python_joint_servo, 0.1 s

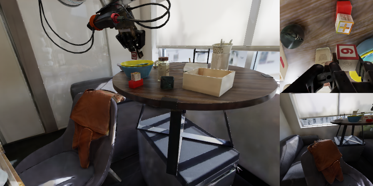R joints 21 -20 -48 -126 -9 138 -14, 521 -274 133, 44 -6 -89, 15 99 0, 30. Camera 73 -610 186, 75 56 -36, 58 -81 -5
arm.servo_j([0.374, -0.349, -0.835, -2.200, -0.156, 2.403, -0.239])
arm.gripper.move(0.030)

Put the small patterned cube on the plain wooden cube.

arm.servo_j([0.354, -0.377, -0.827, -2.291, -0.180, 2.467, -0.236])
arm.gripper.move(0.000)
